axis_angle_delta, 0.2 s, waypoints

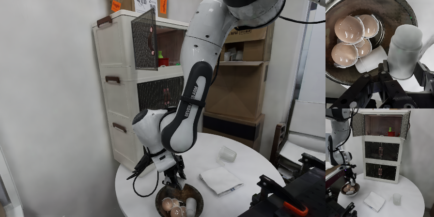R 463 184 135, -8 -40 -91, 50 -81 31, 41. Camera 22 472 612, 86 -43 -29, -46 -88 -5

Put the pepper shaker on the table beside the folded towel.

position: 0.0 0.0 -0.1; rotation: 0.91 0.40 0.09 0.2; gripper: 0.1
